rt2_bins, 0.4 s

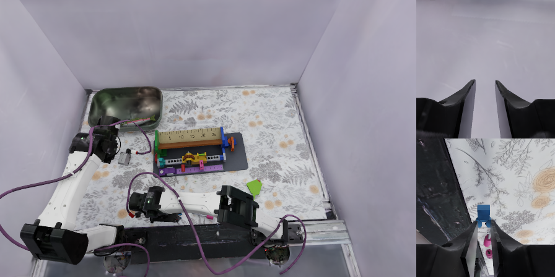R 83 82 49, 0 0 -100, 100 -8 0, 19. L 292 385 252, 35 55 -76, -94 24 -25, 26. Camera -81 -27 966, 48 -3 -88, -4 -100 1

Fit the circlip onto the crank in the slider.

0 144 143 145 149 118 164 255 128 128 128 128 128 128 186
